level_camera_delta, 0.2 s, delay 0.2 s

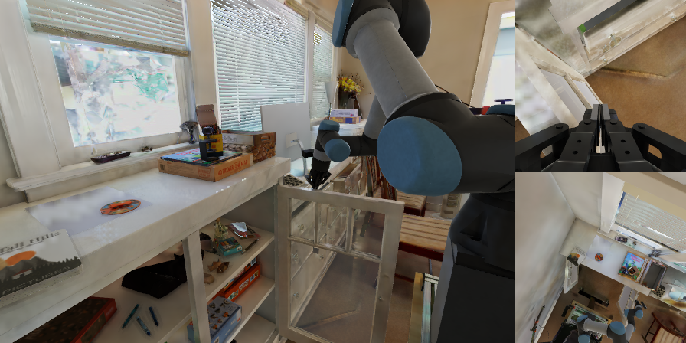R 239 387 1026, -11 97 24, 91 0 42, 2. Camera 270, -1 28 96, 100 4 0

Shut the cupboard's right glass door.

R483499470510493505499
